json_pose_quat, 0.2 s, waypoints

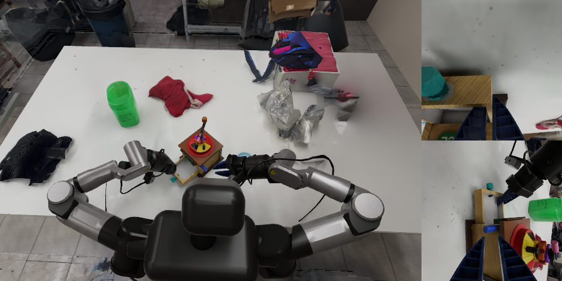R 313 -34 158, 17 79 -59, 46 46 76, 18. L 389 170 39, 37 -34 -87, 67 74 0, 6. Camera -130 -32 1051, 55 3 -83, 5 -100 0
{"right": {"position": [0.313, -0.034, 0.158], "rotation": [0.033, -0.252, -0.854, -0.453], "gripper": 0.018}, "left": {"position": [0.389, 0.170, 0.039], "rotation": [0.241, 0.349, 0.901, -0.093], "gripper": 0.006}}

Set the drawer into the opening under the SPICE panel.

{"left": {"position": [0.392, 0.168, 0.039], "rotation": [0.241, 0.347, 0.901, -0.093], "gripper": 0.000}}
